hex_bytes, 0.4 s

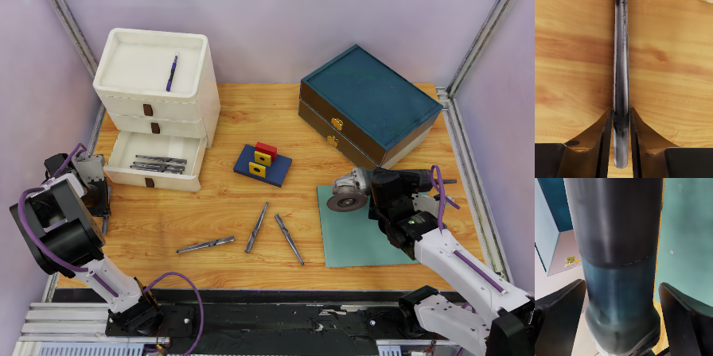R 264 826 462, 29 57 77, 0 81 -59, 71. L -461 954 453, -4 92 40, 99 -1 12, 14. Camera 971, -1 86 50, 100 1 0

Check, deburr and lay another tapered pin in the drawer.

7FD8007FF800800800A757BF8D460E7C87E785CFFF
